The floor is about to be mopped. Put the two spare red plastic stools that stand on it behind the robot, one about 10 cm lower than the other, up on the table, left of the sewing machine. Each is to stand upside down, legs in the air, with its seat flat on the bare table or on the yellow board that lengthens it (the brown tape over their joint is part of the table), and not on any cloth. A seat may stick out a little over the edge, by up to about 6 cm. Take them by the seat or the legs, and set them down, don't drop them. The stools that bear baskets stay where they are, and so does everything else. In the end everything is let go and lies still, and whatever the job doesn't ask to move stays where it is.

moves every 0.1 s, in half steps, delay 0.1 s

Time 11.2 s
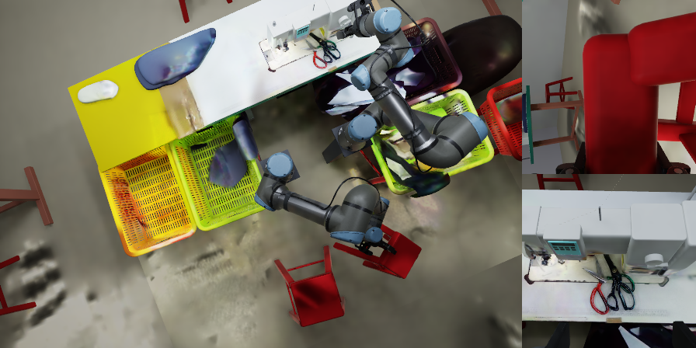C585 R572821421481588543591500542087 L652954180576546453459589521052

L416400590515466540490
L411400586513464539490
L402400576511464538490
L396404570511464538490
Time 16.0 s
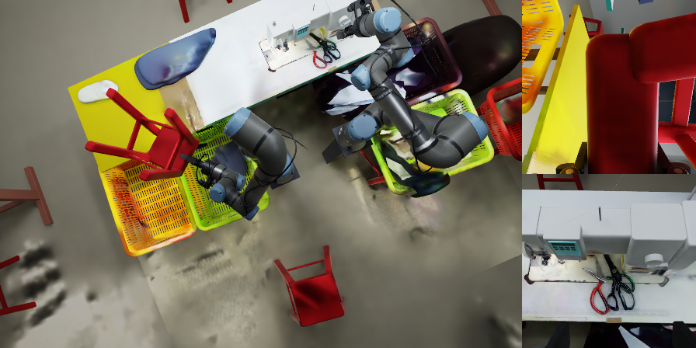C585 R572821421481588543591500542087 L386882304411511545491401507052

L545528635516560515490
L556534635513562511490
L559542610507554505490
L546538575503538499490
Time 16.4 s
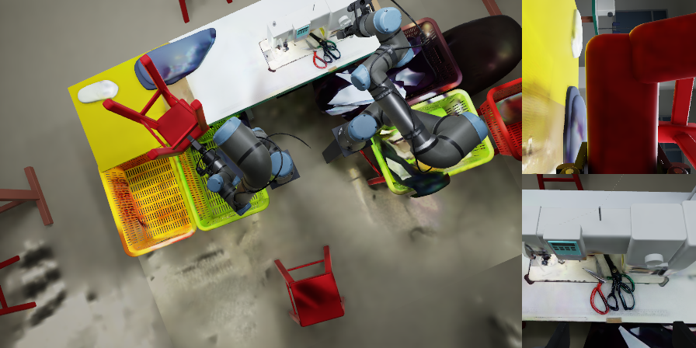C585 R572821421481588543591500542087 L393888328433498574503400499052

L550548571500538496490
L549564563500538496490
L551584562499538497490
L530576533500520496490
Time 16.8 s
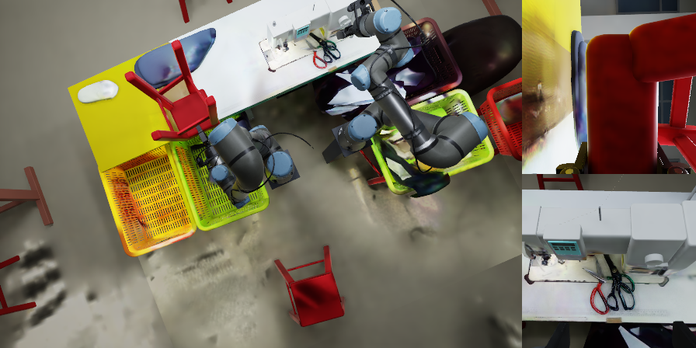C585 R572821421481588543591500542087 L402897341453499588502400499052

L520566520499510497490
L508536507
L505518504
hold
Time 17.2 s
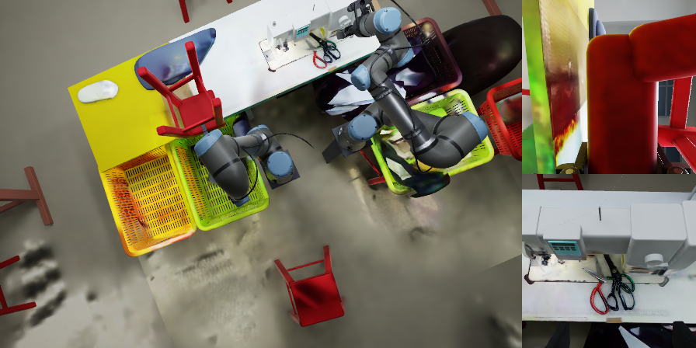C585 R572821421481588543591500542087 L405907344459500591501400501052

hold
L501516503501494498490
L499532504501490498490
L499536504501490498490
L499528502
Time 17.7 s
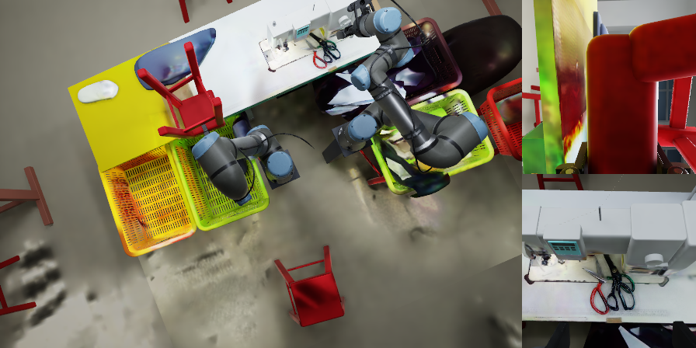C585 R572821421481588543591500542087 L405911344456500590501400501052

L502520501
L502520501
L502514501
L502508501
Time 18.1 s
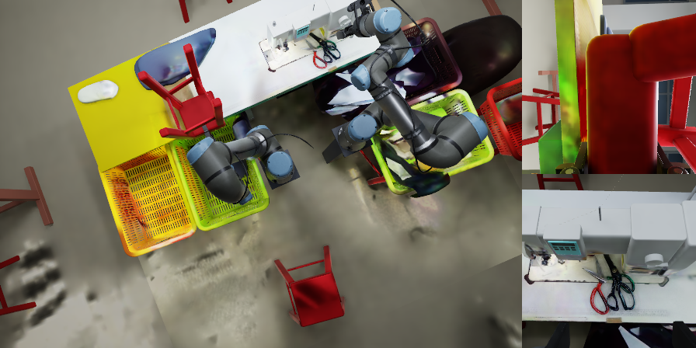C585 R572821421481588543591500542087 L405914345455500589500400500052

hold
hold
hold
L502500501500500500536
L502500501500500500536
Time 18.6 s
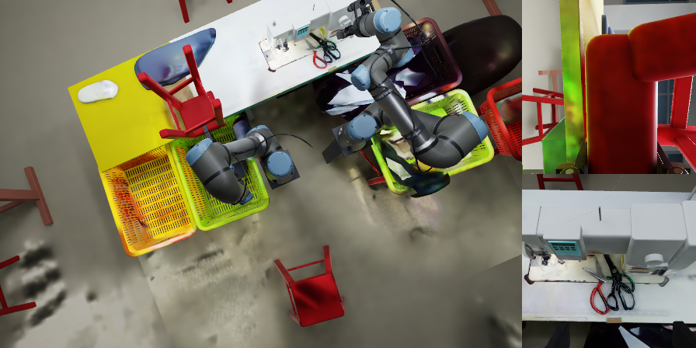C585 R572821421481588543591500542087 L405915345455500589500400500052

L500500500500500500536
L500500500501500498527
L500500500501500498515
hold
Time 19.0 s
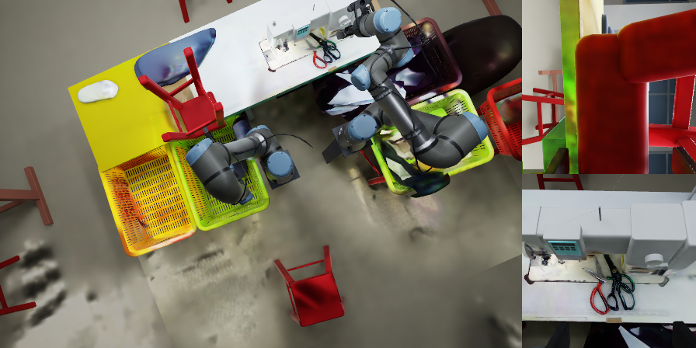C585 R572821421481588543591500542087 L405915345455500589500400500087

hold
hold
L508500479
L518498460
L525486418497498501500
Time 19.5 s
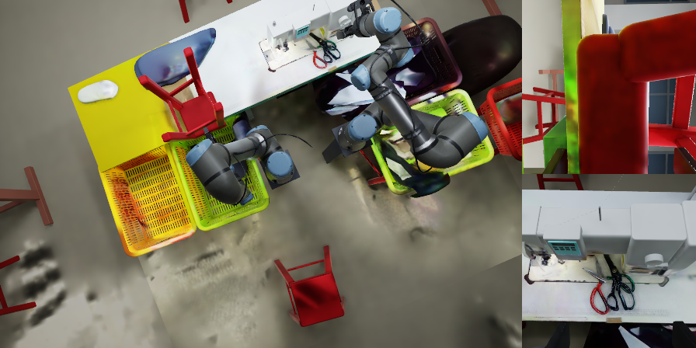C585 R572821421481588543591500542087 L406915343455500589500400500088

L527476395
L519458366493496502500
L512448361490494503500
L510436356485492501500
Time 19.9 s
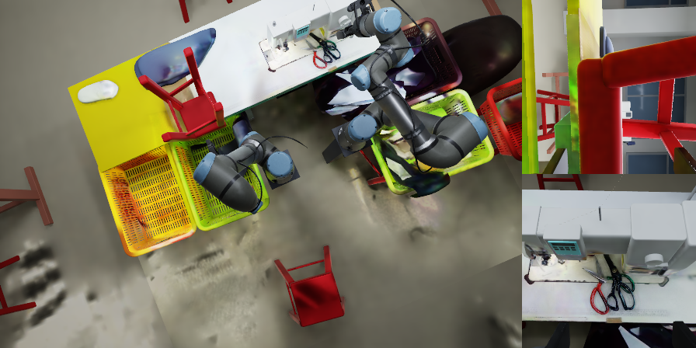C585 R572821421481588543591500542087 L410910324454502589500400503088

L514434358484490498500
L525432362482488495500
L533434363482486495500
L547438366481482493500
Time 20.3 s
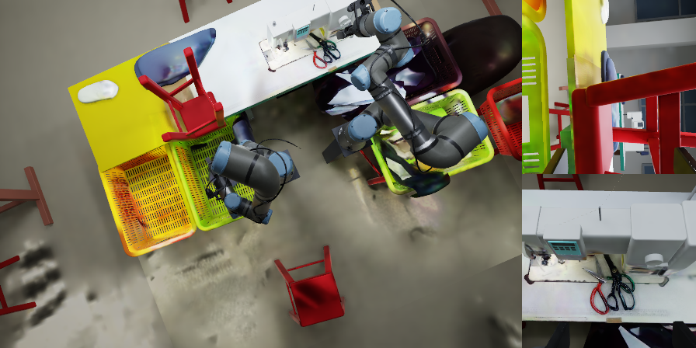C585 R572821421481588543591500542087 L413898298448511585499401513088

L554440364482478491500
L563456363486470491500
L567470363490466492500
L572500363495458496500
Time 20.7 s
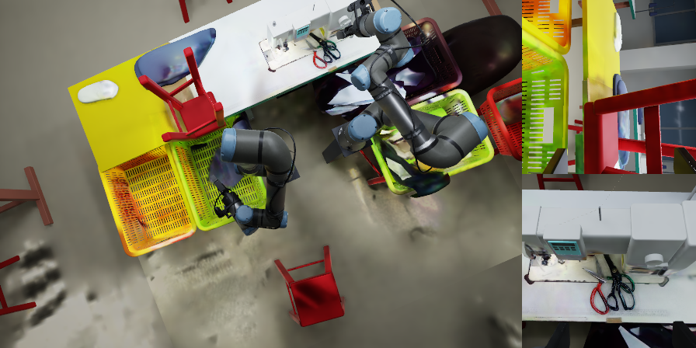C585 R572821421481588543591500542087 L423888274437522574491403522088

L572518363497454501500
L573544365502448507500
L573554371505448510500
L572566378506444513500
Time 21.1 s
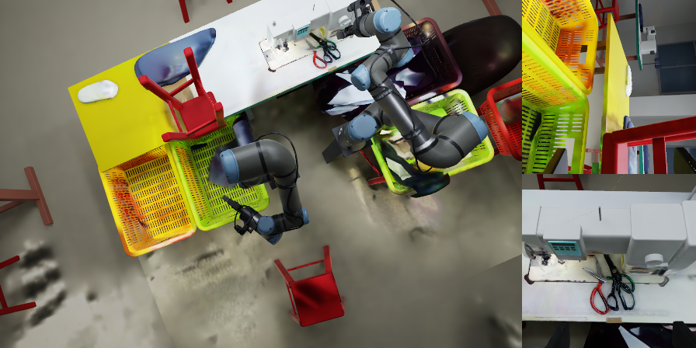C585 R572821421481588543591500542087 L436892249418522552486403519088

L573568380505444515500
L577572382505440515500
L581572383504442517500
L584570386503442514500
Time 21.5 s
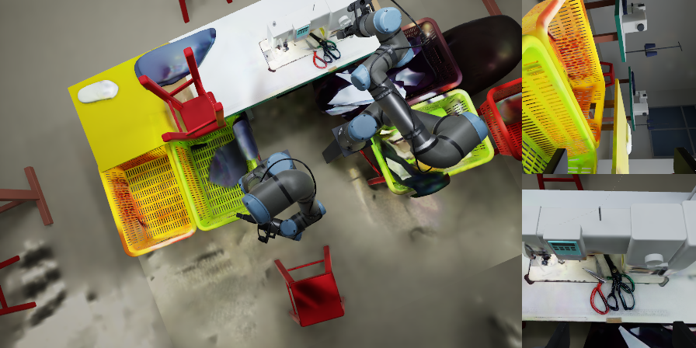C585 R572821421481588543591500542087 L450905227403513521489401512088

L588570388503442514500
L591570389504442512500
L595572391504442512500
L596574393502444511500
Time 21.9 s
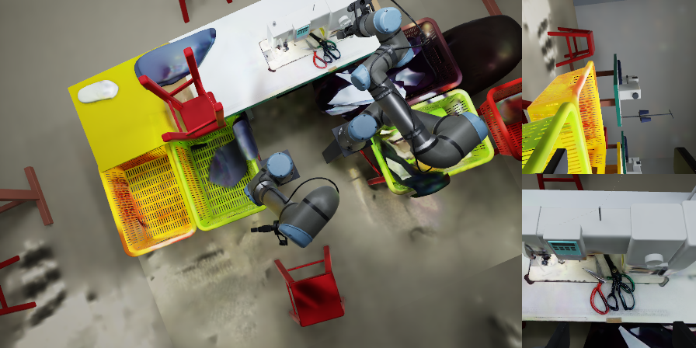C585 R572821421481588543591500542087 L465917207401504485495400507088

L598576396503444510500
L597580398503442510500
L598580400505440510500
L597584402505438508500
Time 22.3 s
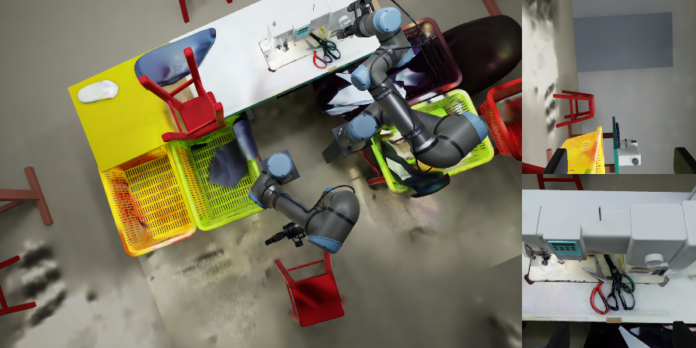C585 R572821421481588543591500542087 L483931188413499451499400504088

L598584405506438507500
L599588409507438505500
L600592412507438505500
L598598417507436505500
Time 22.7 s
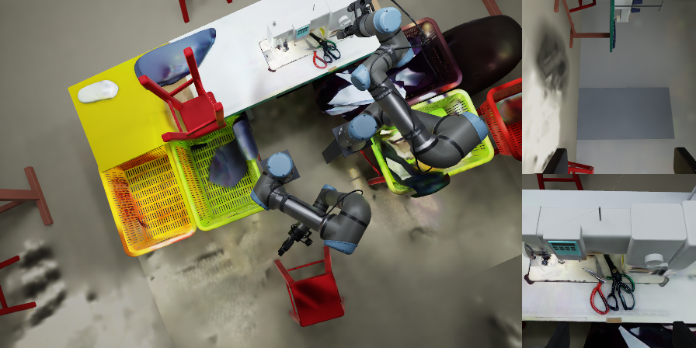C585 R572821421481588543591500542087 L501946171438498421502400501088

L596600421507434503500
L590602432508434501500
L586602438509436499500
L576600452507440498500
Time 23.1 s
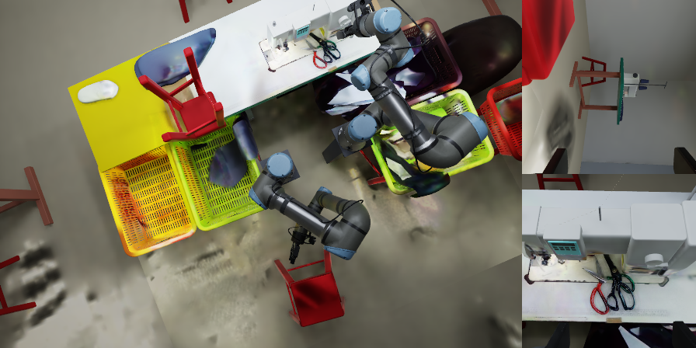C585 R572821421481588543591500542087 L518964158475501403504400497088

L571598459505444498500
L562592472501446496500
L555590478500446496500
L544582491498450495500
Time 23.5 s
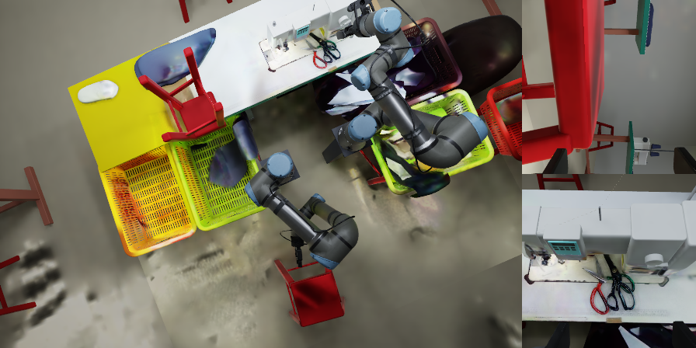C585 R572821421481588543591500542087 L531981150511504401503400496088

L537576497496454494500
L526558504496466494500
L518544505495474496500
L507522505498488499500
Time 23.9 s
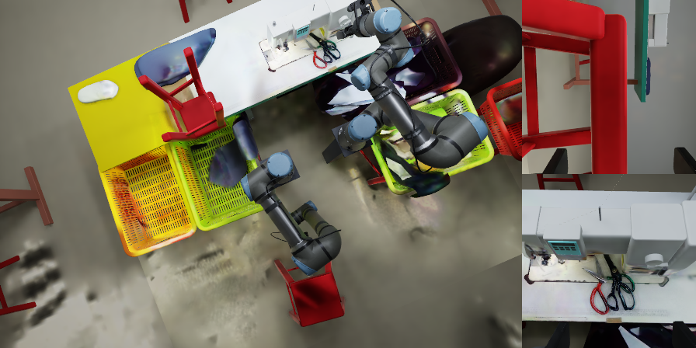C585 R572821421481588543591500542087 L538994150537501407500400499088

L501510503498494499500
hold
hold
hold
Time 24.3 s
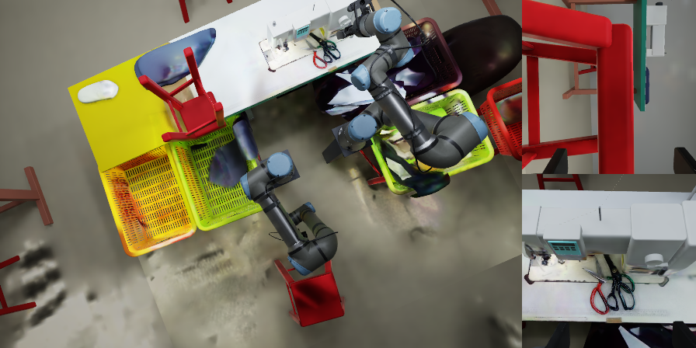C585 R572821421481588543591500542087 L538996150541500409500400500088

hold
L507500481
L514500463
L528498433
L533496418
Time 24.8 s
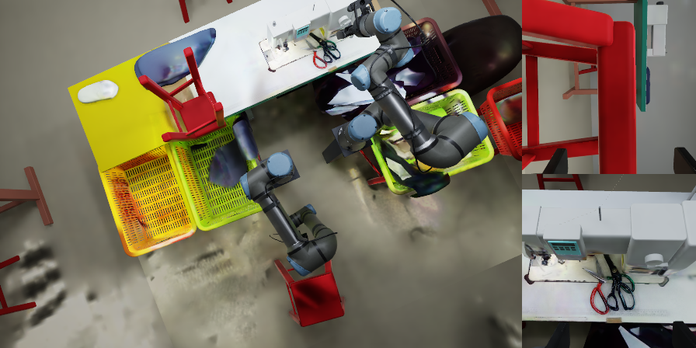C585 R572821421481588543591500542087 L540996146541500409500400500088

L540494406
L538494405
L535494419
L528494432
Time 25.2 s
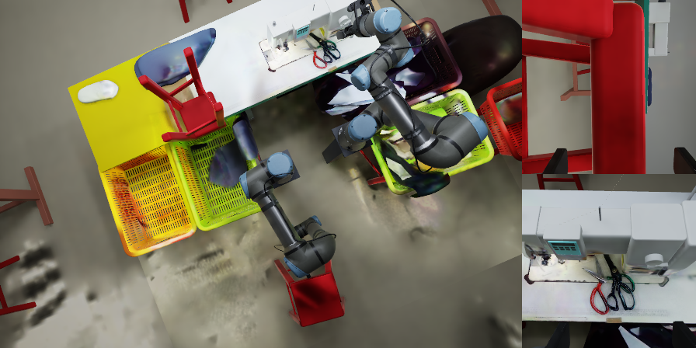C585 R572821421481588543591500542087 L546996130541500409500400500088

L522496455
L516494463
L509496482500498500460
L504496489500498500460
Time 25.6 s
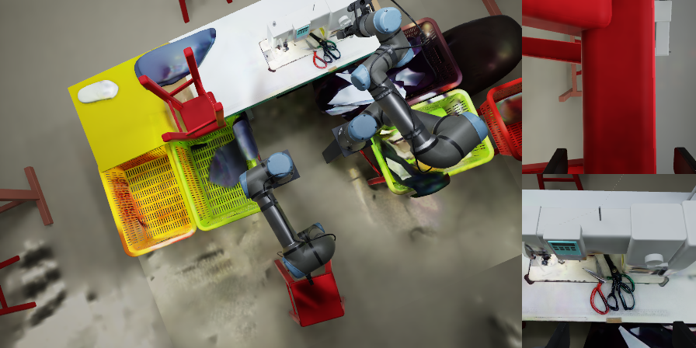C585 R572821421481588543591500542087 L550995122541500409500400500087

L501498498500500500460
L501496498500500500460
L503496499498500499460
L503494497498500499460
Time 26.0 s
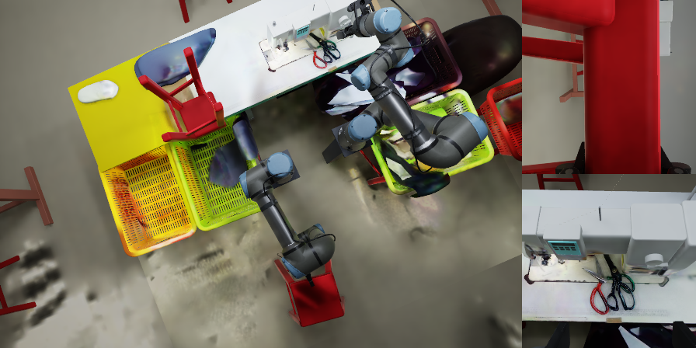C585 R572821421481588543591500542087 L550996122541501409500400499053

L503494497498500499460
L501496498500500500460
hold
hold
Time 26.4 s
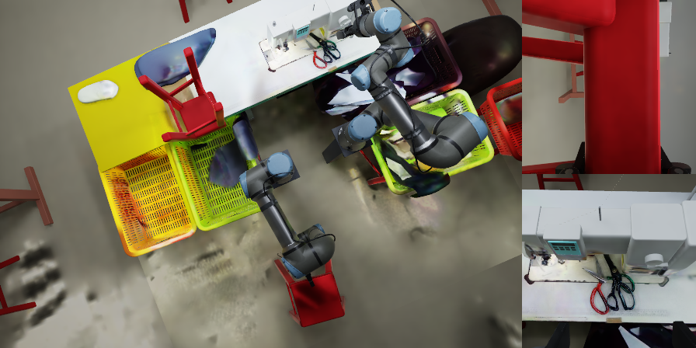C585 R572821421481588543591500542087 L550995122541500409500400500053

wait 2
L500490500
L500478500
L501454498
L501440498
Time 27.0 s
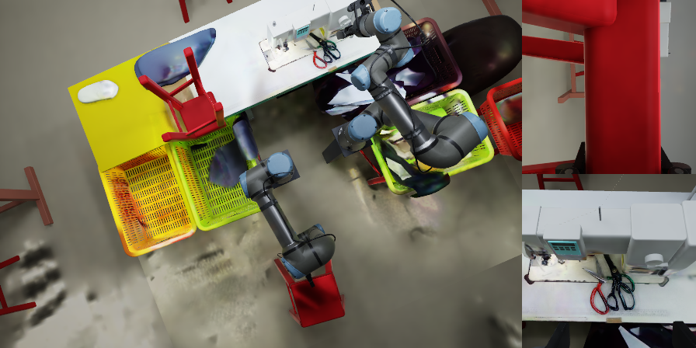C585 R572821421481588543591500542087 L550993122541500409500400500053

L501418498
L501408498
L500418500
L501434498
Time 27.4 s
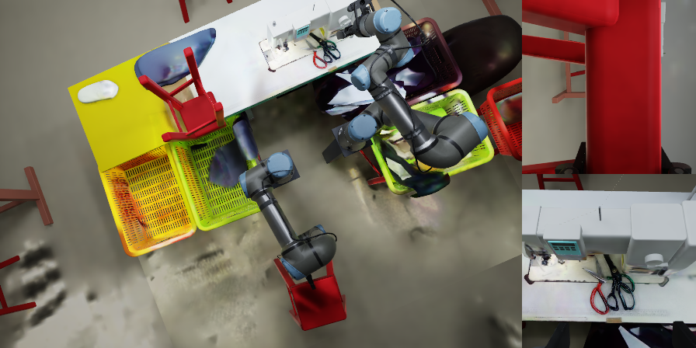C585 R572821421481588543591500542087 L550979122541500409500400500053

L500468500
L501484498
hold
hold
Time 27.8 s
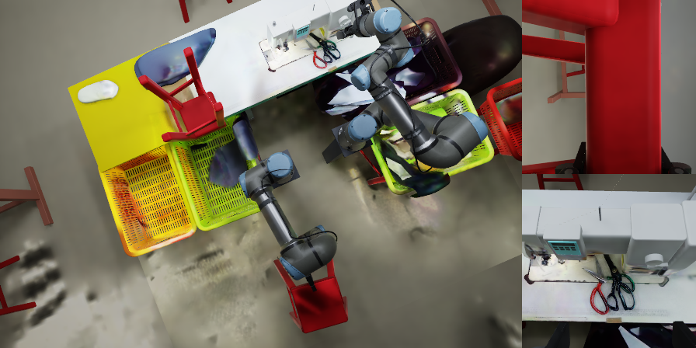C585 R572821421481588543591500542087 L550972122541500409500400500053

hold
L501480496
L505460493502500501490
L510430480511496504490
L516418470519494507490
L518412460526490510490
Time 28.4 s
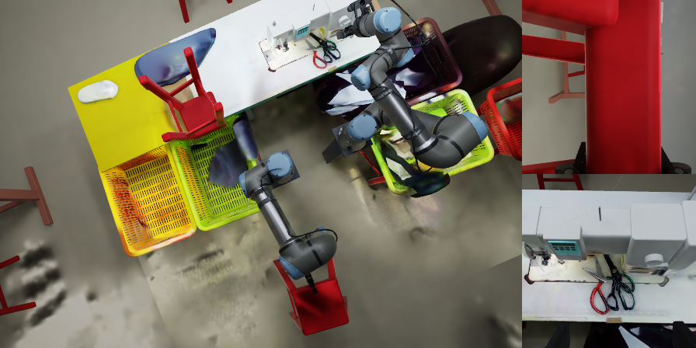C585 R572821421481588543591500542087 L551965120542505410502400496053

L515418461530490511490
L510424463534488513490
L507426471536488514490
L502428477536488514490
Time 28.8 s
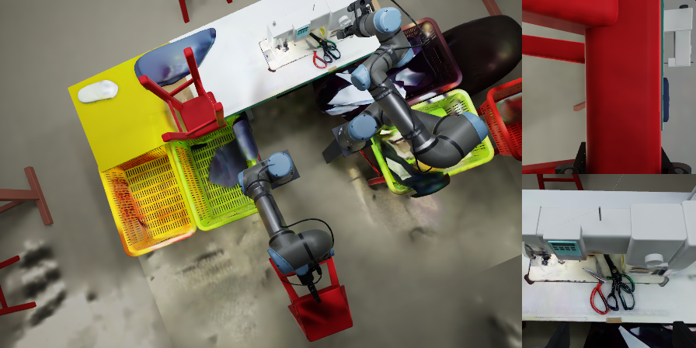C585 R572821421481588543591500542087 L554951113547525415510403476053

L498428482535488515490
L495428485535488515490
L494428487534488517490
L493430491534486517490
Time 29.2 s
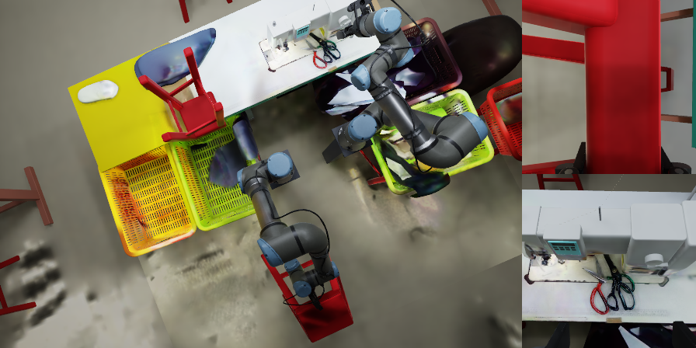C585 R572821421481588543591500542087 L553939110549548427521412457053

L492432493531484518490
L489432496531482518490
L487430499531480520490
L483432504533478521490
